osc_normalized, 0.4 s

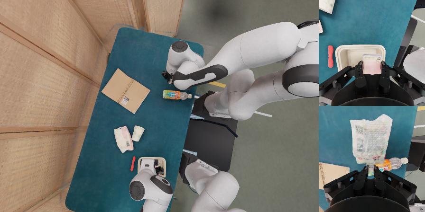R 349 -277 135, -2 17 -98, -100 5 3, 14. L 278 273 117, -19 -3 -98, -94 -29 19, 44. Camera 338 14 1021, 4 -13 -99, -95 -31 0

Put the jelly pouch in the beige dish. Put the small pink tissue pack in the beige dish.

[0.000, 0.000, 0.000, 0.000, -0.001, 0.004, 1.00, 0.002, 0.014, -0.065, 0.000, 0.000, 0.000, 0.91]
